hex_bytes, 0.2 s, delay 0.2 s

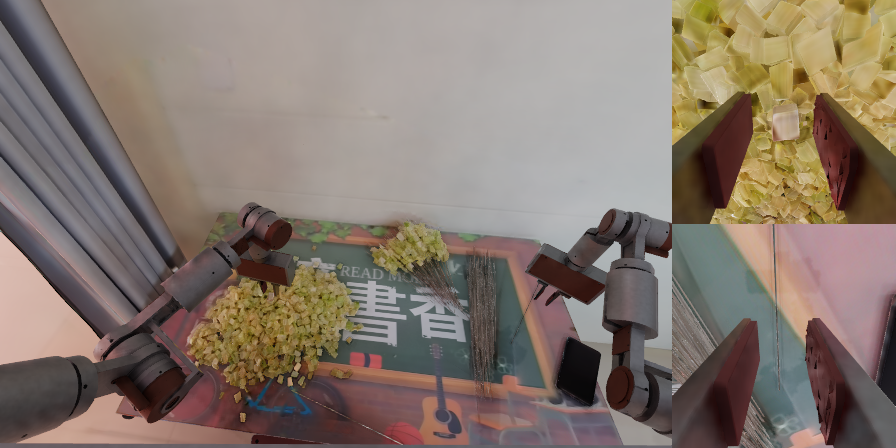R 574 777 453, 0 100 0, 76 0 -65, 22. L -184 799 490, 0 100 -1, 97 0 -25, 30. Base. Camera 884, 0 73 68, 100 0 0

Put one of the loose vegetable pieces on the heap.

8038037FC800800800BE96FD81379D7FB80E891A2D8028007FD
